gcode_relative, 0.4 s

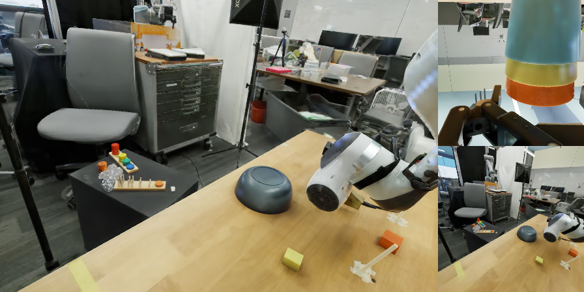R 605 -369 122, 16 -99 -1, 99 16 0, 87. Camera 421 425 435, 63 -63 -46, -67 -74 10

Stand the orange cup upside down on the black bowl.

G91 G1 X0.9 Y-10.9 Z-0.6 A0.0 B0.0 C0.0 S87.5
